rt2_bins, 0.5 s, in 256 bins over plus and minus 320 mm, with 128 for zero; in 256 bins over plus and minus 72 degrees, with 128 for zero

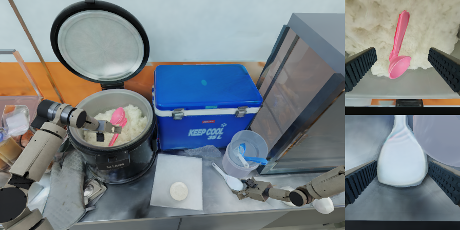R 415 -226 9, 48 36 -80, 60 -80 1, 73. L 597 394 274, 50 -4 -87, 9 100 1, 76. Camera 52 180 988, 66 -8 -75, -8 -100 4

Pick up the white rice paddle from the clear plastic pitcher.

0 124 129 130 128 128 128 144 128 128 128 128 128 128 1
